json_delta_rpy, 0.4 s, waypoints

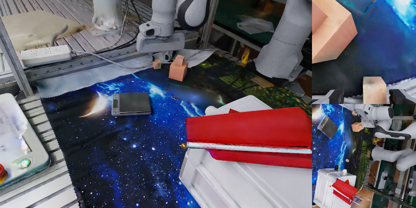R 385 -294 48, 0 1 -100, 96 -28 0, 53. Camera 841 307 453, -45 -60 -66, -83 56 6

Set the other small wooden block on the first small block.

{"arm": {"position": {"x": 8.5, "y": -8.0, "z": -20.2}, "rotation": {"roll": -0.8, "pitch": 0.6, "yaw": 0.1}}}
